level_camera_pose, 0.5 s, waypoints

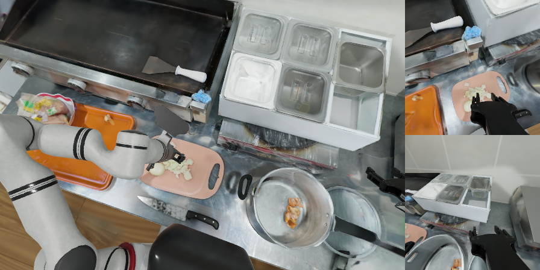R 487 591 119, 1 67 74, 100 0 -2, 62. L -88 706 211, 13 95 28, 79 6 -60, 40. Camera 901, 0 93 36, 100 0 0
R622648280501567574600500498062 L478676303513595528579506440040

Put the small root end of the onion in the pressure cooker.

R622648280501567574600500498063 L433687324502594534593510466038
